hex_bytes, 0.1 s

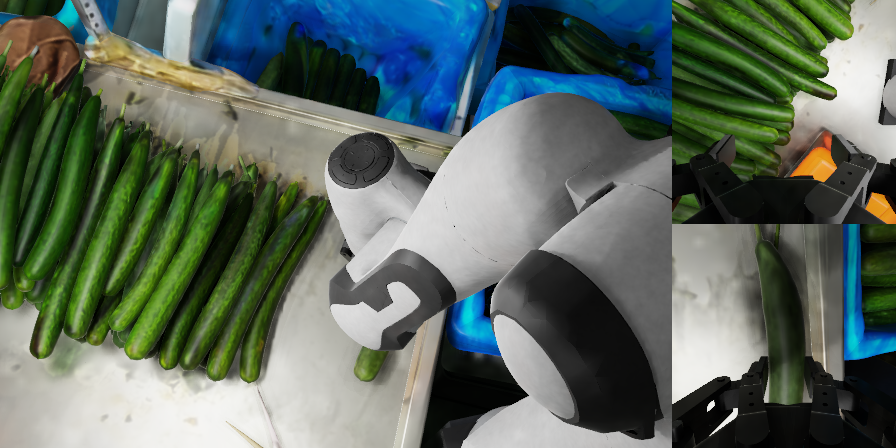R 84 1077 311, 18 98 -10, 92 -20 -33, 33. L -390 808 284, -1 100 -1, 22 -1 -98, 85. Camera 1440, 0 94 34, 100 0 0

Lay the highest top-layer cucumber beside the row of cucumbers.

800800800800800800FFA800800800800800800003
